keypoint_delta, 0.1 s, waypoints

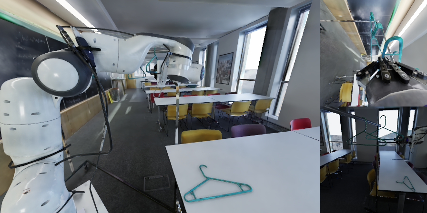R -55 -8 773, -74 -3 68, 3 -100 -1, 9. Camera 683, -1 28 96, 100 3 0

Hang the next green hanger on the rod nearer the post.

R514493534502495501502512502
